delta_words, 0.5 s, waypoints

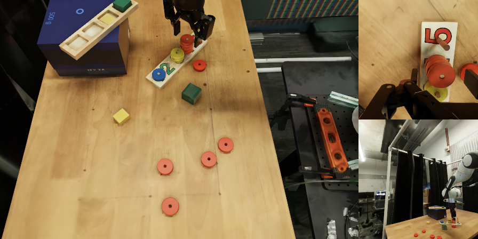R 24 498 503, 0 100 0, 78 0 -63, 63. Camera 554, 0 89 45, 100 0 0

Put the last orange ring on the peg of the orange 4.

R right 2 up 38 near 2 tipaway 0 close 1
